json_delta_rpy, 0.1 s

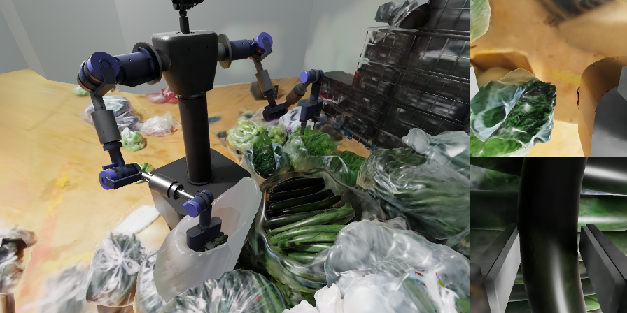R 487 -358 489, 5 -18 -98, -1 -98 18, 35. L 417 463 788, 0 -1 -100, -4 -100 1, 90. Camera 1011 -644 1411, -61 55 -56, 67 74 0

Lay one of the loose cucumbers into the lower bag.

{"right": {"position": {"x": 0.1, "y": 0.0, "z": 0.3}, "rotation": {"roll": 0.0, "pitch": -0.1, "yaw": -0.1}, "grip": 0.56}}
